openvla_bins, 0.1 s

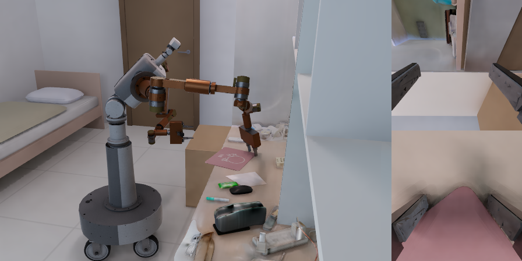R 339 126 2123, 23 87 43, 39 32 -86, 63. L -29 13 2473, 100 -1 1, 0 94 34, 72. Base. Camera 861, 0 -94 -34

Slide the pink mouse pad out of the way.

125 128 127 128 128 128 188 128 128 128 128 128 128 219 128 128 128
